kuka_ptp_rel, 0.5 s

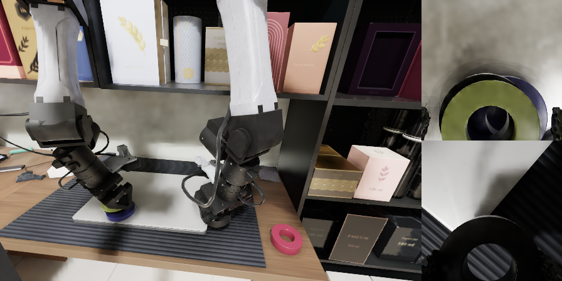R joints 44 184 78 38 0 4, 262 15 72, 27 23 -93, 65 -76 0, 71. L joints 21 188 73 40 17 49, 291 286 59, 34 -20 -92, -50 -86 1, 93. Camera -81 11 398, 92 7 -38, 9 -100 4

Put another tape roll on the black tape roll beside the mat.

R: PTP_REL {A1 -4.97, A2 0.58, A3 -7.85, A4 6.69, A5 0.37, A6 1.00}
R: GRIP(54.8)
L: PTP_REL {A1 -0.48, A2 2.32, A3 2.28, A4 0.20, A5 -0.12, A6 -0.49}
L: GRIP(94.0)
